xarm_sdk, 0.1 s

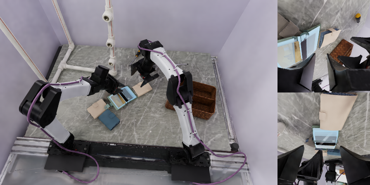R 397 -16 110, 4 19 -98, -73 -66 -15, 88. L 344 75 91, 55 -42 -72, 57 -44 69, 29. Camera -180 -46 910, 52 2 -85, 7 -100 2
right.set_servo_cartesian([396.6, -16.0, 110.2, -171.0, 6.6, -46.7])
right.set_gripper_position(848)
left.set_servo_cartesian([344.0, 75.4, 91.1, 136.1, -0.5, 52.5])
left.set_gripper_position(283)

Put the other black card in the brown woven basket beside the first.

right.set_servo_cartesian([395.5, -15.9, 107.2, -171.5, 6.7, -46.7])
right.set_gripper_position(850)
left.set_servo_cartesian([314.6, 105.7, 78.3, 138.3, -0.3, 47.1])
left.set_gripper_position(160)
